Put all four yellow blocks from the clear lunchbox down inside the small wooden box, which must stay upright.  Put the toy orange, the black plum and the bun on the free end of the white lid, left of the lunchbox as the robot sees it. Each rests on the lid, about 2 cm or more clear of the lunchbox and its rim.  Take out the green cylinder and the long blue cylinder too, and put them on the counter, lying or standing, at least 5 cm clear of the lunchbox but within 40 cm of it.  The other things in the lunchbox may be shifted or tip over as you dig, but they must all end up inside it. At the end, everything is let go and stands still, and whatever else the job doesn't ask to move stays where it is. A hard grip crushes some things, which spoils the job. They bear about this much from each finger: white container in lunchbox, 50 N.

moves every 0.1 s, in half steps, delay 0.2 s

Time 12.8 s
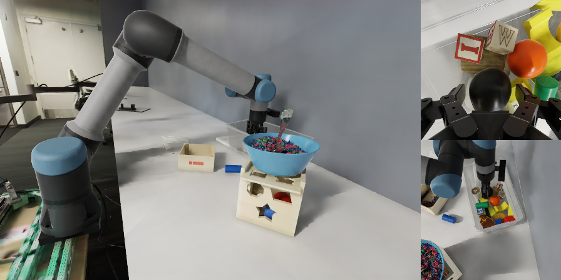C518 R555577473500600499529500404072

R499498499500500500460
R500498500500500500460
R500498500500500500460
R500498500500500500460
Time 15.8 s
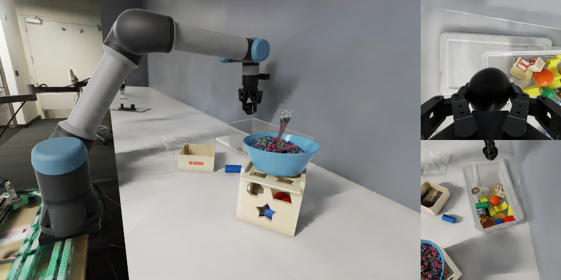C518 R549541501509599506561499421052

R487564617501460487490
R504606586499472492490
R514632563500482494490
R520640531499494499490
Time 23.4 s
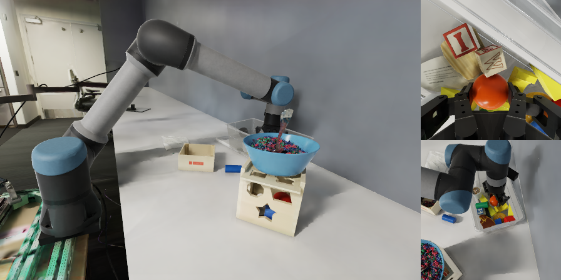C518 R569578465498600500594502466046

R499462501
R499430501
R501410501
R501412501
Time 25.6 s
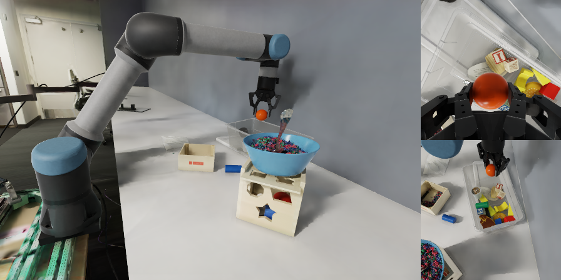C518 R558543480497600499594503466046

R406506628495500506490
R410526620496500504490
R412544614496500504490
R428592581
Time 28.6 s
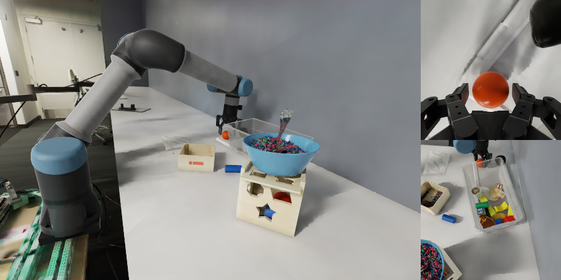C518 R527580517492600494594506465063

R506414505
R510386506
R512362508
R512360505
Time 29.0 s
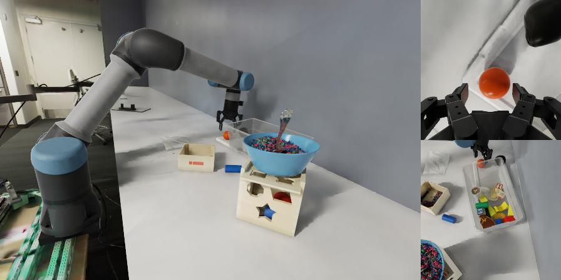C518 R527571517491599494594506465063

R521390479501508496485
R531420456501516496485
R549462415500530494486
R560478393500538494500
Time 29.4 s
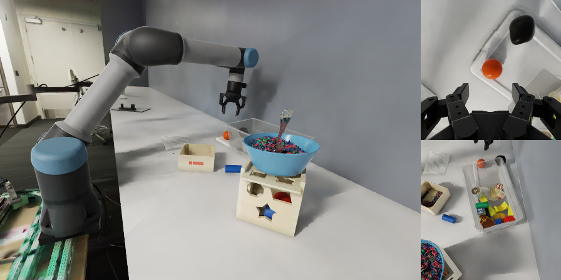C518 R529551517491599494593506465062

R569492374500544494500
R569492374500542494500
R567492375500542494500
R566494374501544493500
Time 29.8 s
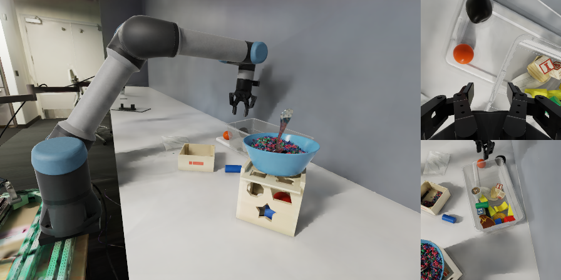C518 R541547497493600496582503443048

R567494373502544494500
R567494373502544494500
R562498384501540496500
R555502396501536496500
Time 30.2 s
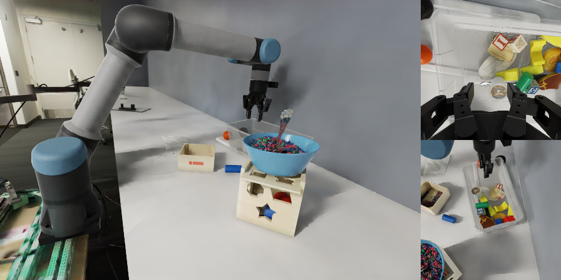C518 R553547474496600498563501423048

R537530428500524497500
R521556455500516497500
R506560481500506497500
R502548491
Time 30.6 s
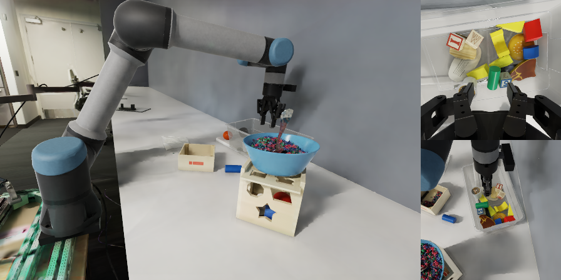C518 R562549458497600499547500412048

R500524497
R500510497
hold
hold
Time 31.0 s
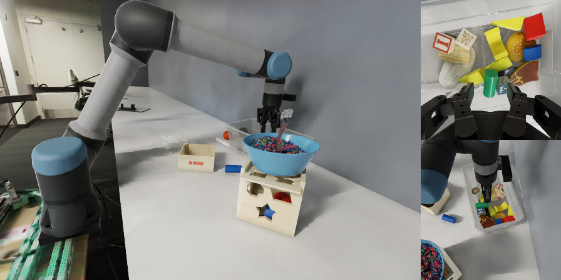C518 R563558456498600499545500411048

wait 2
R500518497506500500500
R500536497511500499500
R499560499513502501500
R497568500508502499500
R499562501
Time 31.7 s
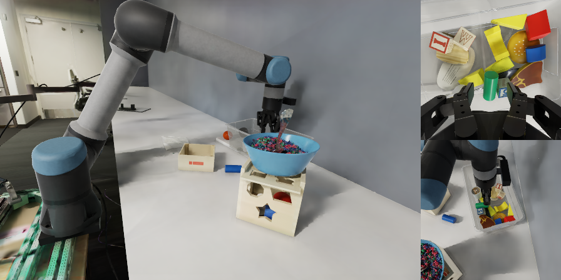C518 R563563456498600503545503411048

R499550501
R501538501
R499536501
R499524501
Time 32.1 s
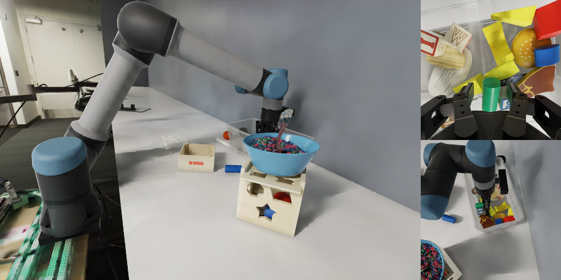C518 R562572456499600505544505411048

R499516501
R499506501501500501460
R499504501501500501460
R499502501500500500460
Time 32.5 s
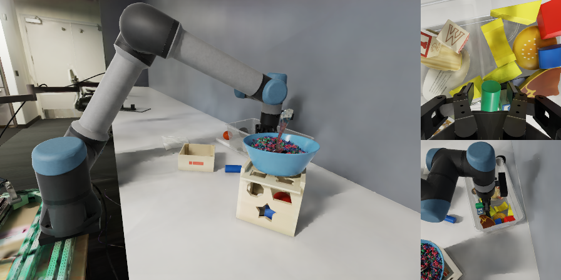C518 R562576456499600506544506411047

R499502501500500500469
R500502500500500500473
R499502501500500500473
R500482500500500500473
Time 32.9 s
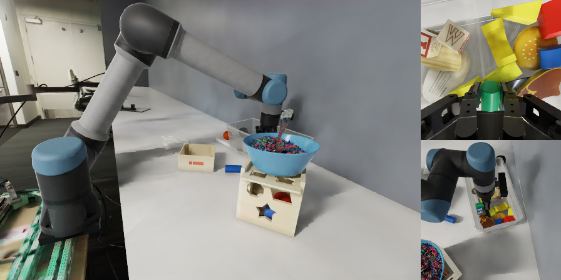C518 R562576456499600506544506411027

R499464499
R501430496
R501410496
R504414496
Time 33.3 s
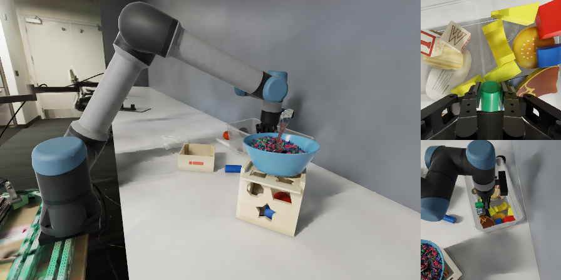C518 R562573456498600506544506410027

R503434497
R503464497
R503478500
R503490500
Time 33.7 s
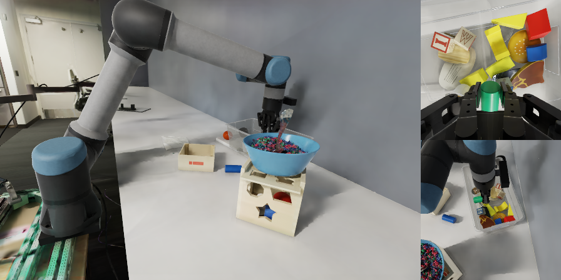C518 R562560455498600506544506410027

R503492500
R501494499
R501494499
R501494499
hold
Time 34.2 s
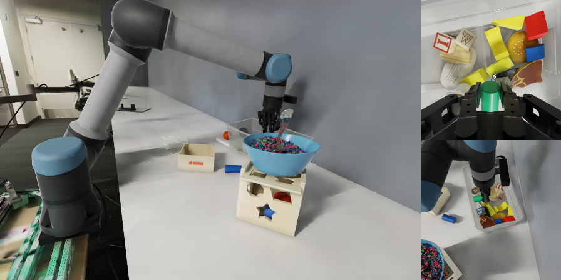C518 R562559455498600506544506410027

hold
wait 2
R500478500
R497456500
R477428511499496501490
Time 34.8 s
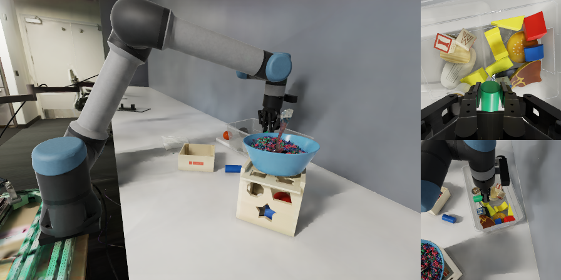C518 R563558455499600506544506411027

R455416524497494503490
R415436551495492503490
R391466569492490503490
R370492583490488505490
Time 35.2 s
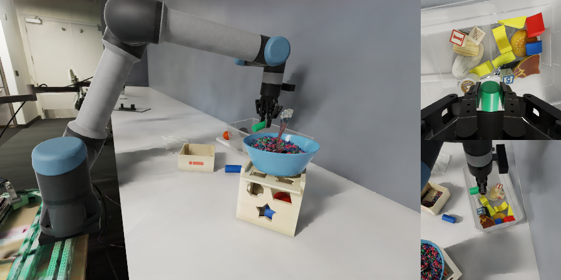C518 R559548457498600505546506411027

R368498583492488506490
R365502583492490506490
R365504583492488506490
R365504583492488506490
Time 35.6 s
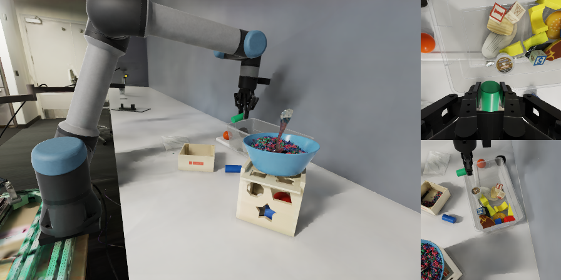C518 R535543472494600500552503415027

R366506582492488506490
R382532570491490508490
R400558559491492510490
R437606532489496512490
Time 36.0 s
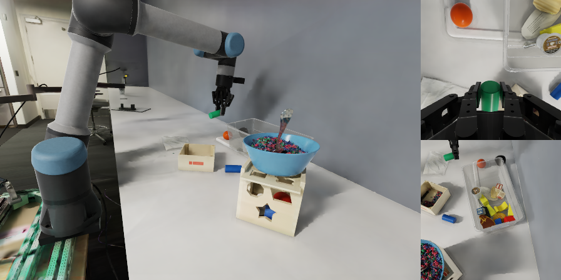C518 R511544487491599494558501419027

R463636515489498512490
R486648501489500512490
R491638498491500513490
R493606496494500510490
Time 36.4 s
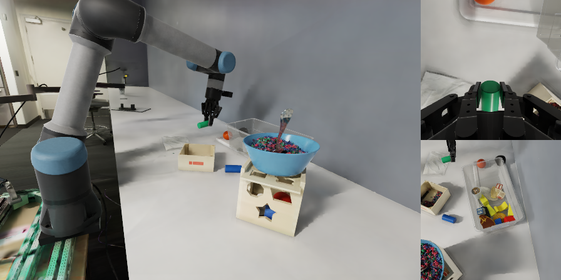C518 R501562493485598488561500420027

R491584495495500506490
R491554495
R491546495
R493528496
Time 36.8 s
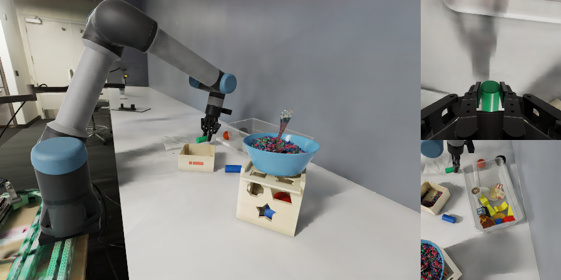C518 R500579492480597485561500420027

R496518499
R497510500
R497510500
R496508499
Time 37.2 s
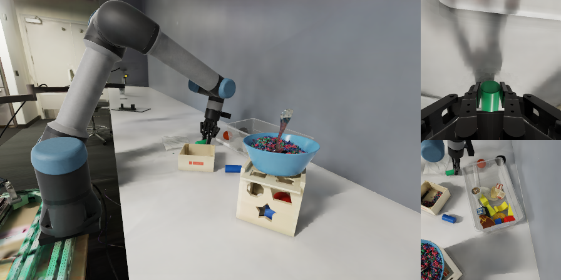C518 R499582492480597485561500420027

R496508499
R499506499
hold
hold
hold
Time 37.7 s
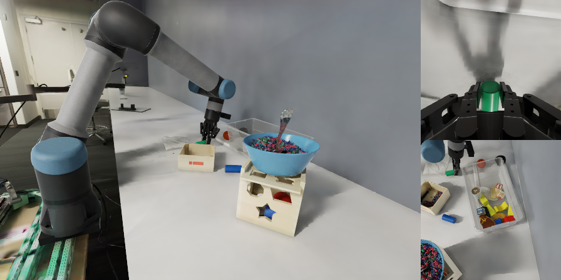C518 R499583492480597484561500420027

hold
R500500500500500500514
R500500500500500500514
R500500500500500500514
R500500500500500500508
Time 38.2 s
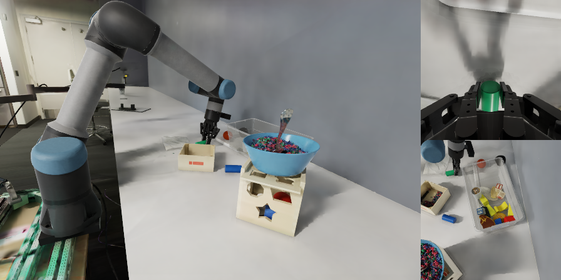C518 R499583492480597484561500420027

R504478504
R509458508
R519412514
R525382520
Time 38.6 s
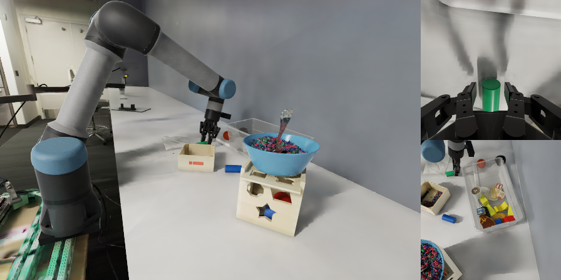C518 R499582492479597484561500420041

R534352522
R540346522
R568368499507496495500
R592398477509494492500
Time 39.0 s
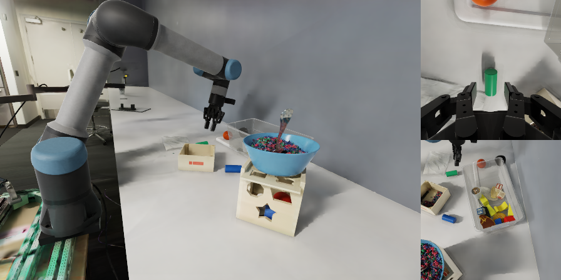C518 R504562495479596484561500420041

R620448446514490491500
R632472435515490489500
R640494423516488488500
R641496425515490486500
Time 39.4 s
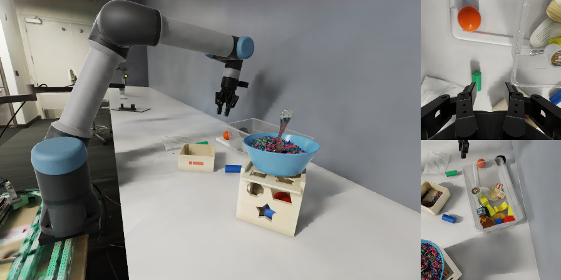C518 R521546490484598489564502423041

R640498423515490486500
R641498425515490486500
R641496425516488485500
R641496425516488485500
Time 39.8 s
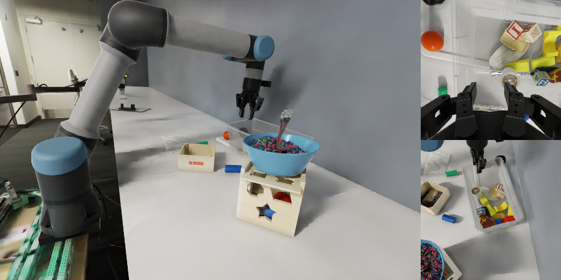C518 R546545477492600497569503428041

R630516431515490486500
R620534440512490489500
R581568465507494493500
R551586484504496496500
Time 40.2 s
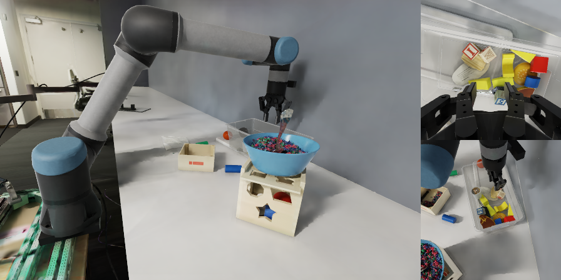C518 R568546465500600506574504432041

R518580500
R510558501
R501526501
R500512500
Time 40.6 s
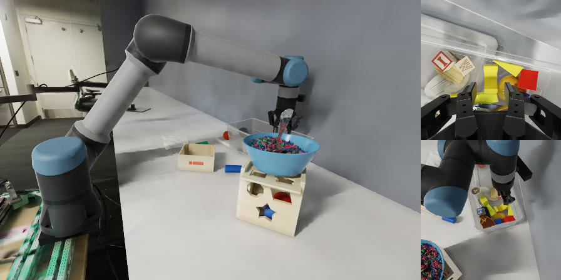C518 R579561461503600509576503435041

hold
hold
R501518501
R502538504499498501500
R502562504
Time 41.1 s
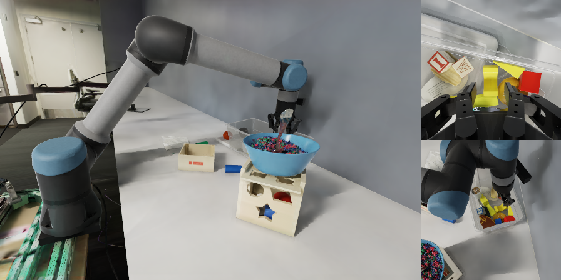C518 R579563461503600509576503435041

R500570506
R500562506
R500548506
R500536503
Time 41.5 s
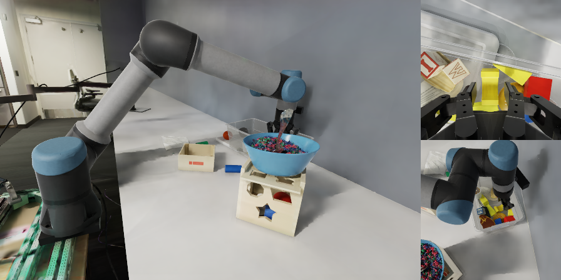C518 R580574462503600509576504435041

R500532503
R500522503
R499514501
R499504501499500501460
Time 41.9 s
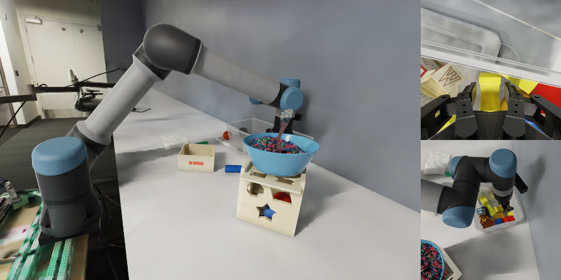C518 R580580462503600509576504435041

R499500501499500501460
R500496500499500501461
R500498500500500500473
R500498500500500500473
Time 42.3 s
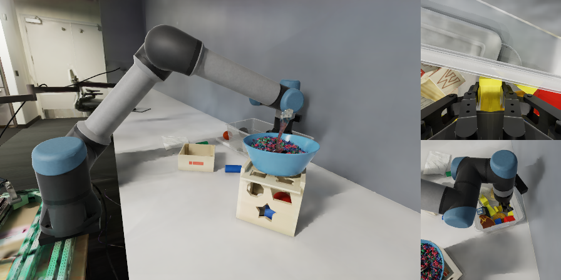C518 R580581462502600508576504435027

R500500500500500500473
R499480499
R500462497
R500430494
R499410492
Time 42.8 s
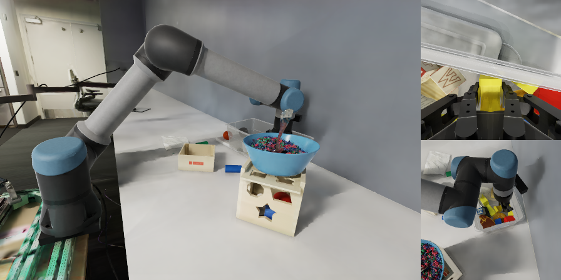C518 R580580462502600508576504435028

R499412492
R500430494
R503462497
R503478497
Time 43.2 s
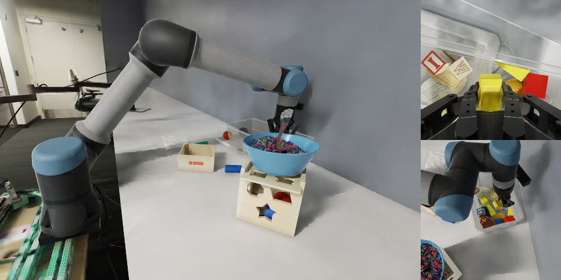C518 R579568461501600508576504435028

R503490497
R501492499
R501492499
R501492499
R501494499
R501496499
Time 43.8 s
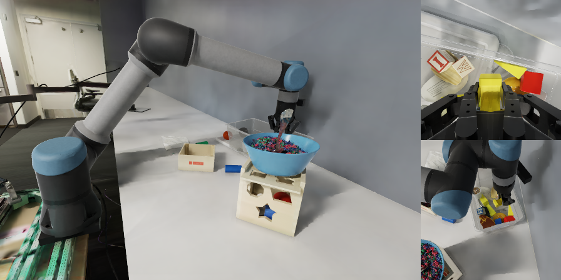C518 R579564461501600508576504435028

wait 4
R499476499
R496456496500502500490
R472426489500516500490
R452416485501528501490
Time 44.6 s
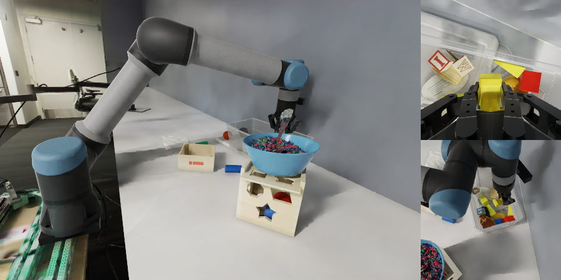C518 R579561461502600508576504435028

R415436478500548503490
R395468477500560506490
R378494475502570507490
R381498478503570505490
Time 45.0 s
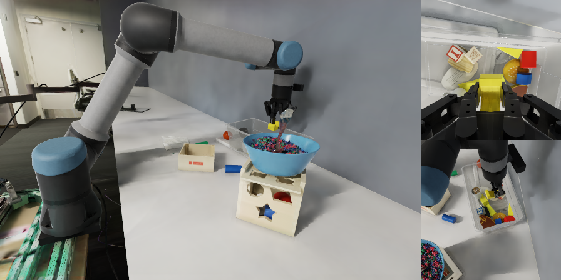C518 R569549458503600508561505421028

R380502479503570505490
R378502478500570506490
R378502478502570507490
R378504478502570507490
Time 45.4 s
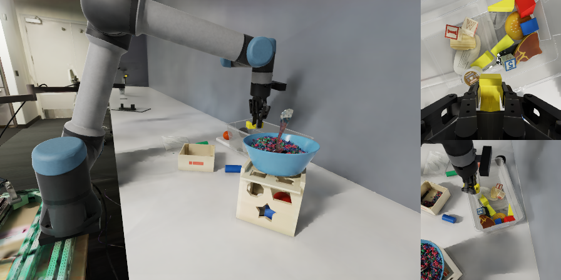C518 R548548453503600508521508403028

R380504479503570505490
R378504478502570504490
R378502478502570504490
R378504478502570507490
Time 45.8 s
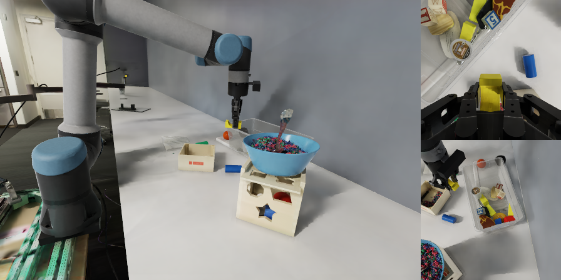C518 R528548450503600508482509402028

R383518482502568507490
R387534483502566507490
R417576491502550504490
R443610498502534504490
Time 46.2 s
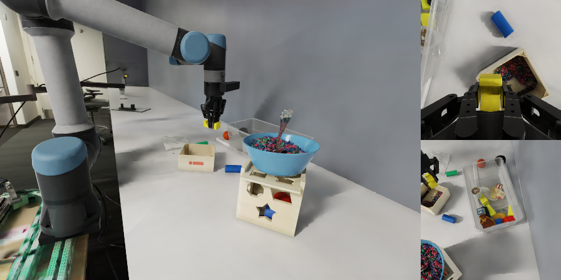C518 R504549445504600508438509422028

R476632506500514503490
R489628509
R501602508
R499580507
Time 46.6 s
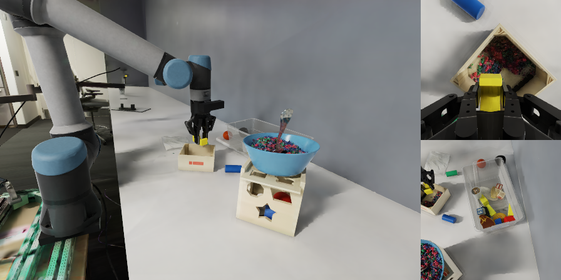C518 R495567445504600508423508436028

R498554506
R496544504
R496526502
R494514500
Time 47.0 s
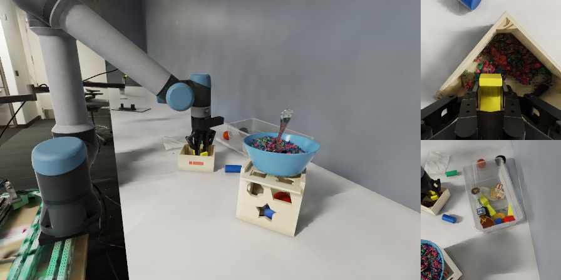C518 R496580446504600508423508436028

R494508500
R494506500
R497506500
R497506500
R497506500
hold
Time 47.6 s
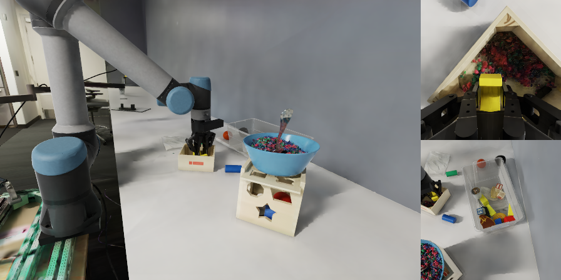C518 R496582446504600508423508436028

hold
hold
hold
R500500500500500500514
R500500500500500500513
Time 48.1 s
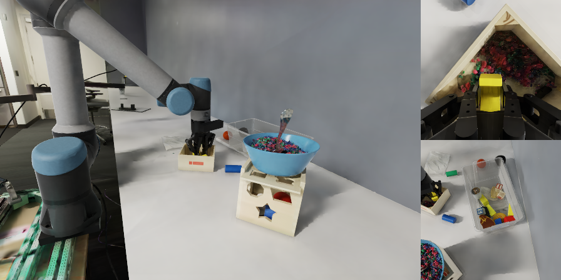C518 R495583446503600508423508436028

R500500500500500500513
R500500500500500500506
R499478499
R498456496
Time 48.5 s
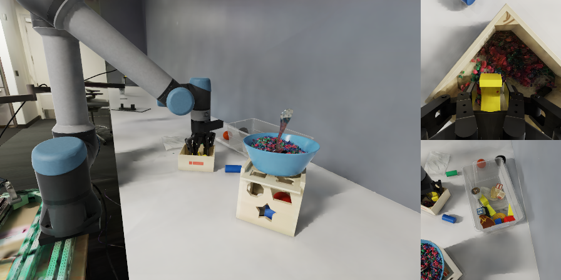C518 R495583446503600508423508436040

R501410493
R502380491
R531360498500496500514
R557362505500490500514
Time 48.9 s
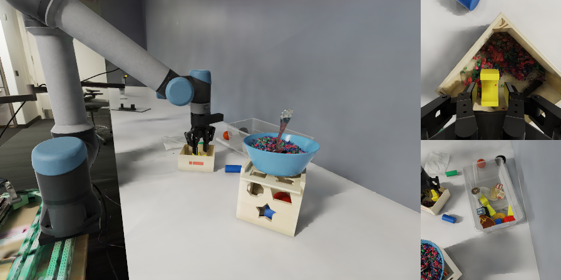C518 R495576445502600508423507436040

R603398519499484501513
R628434528499482504500
R650476536496480507500
R650488536496478507500
